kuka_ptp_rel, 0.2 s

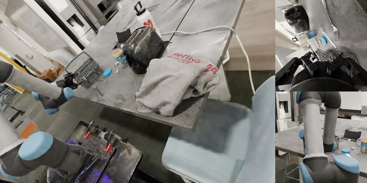R joints -136 -57 126 -206 -142 154, 438 339 124, 87 -25 -42, -23 55 -80, 85. Camera 134 -720 501, 39 70 -60, 47 -71 -52

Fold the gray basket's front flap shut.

PTP_REL {A1 0.01, A2 0.04, A3 -0.05, A4 0.05, A5 -0.02, A6 0.01}
GRIP(84.9)
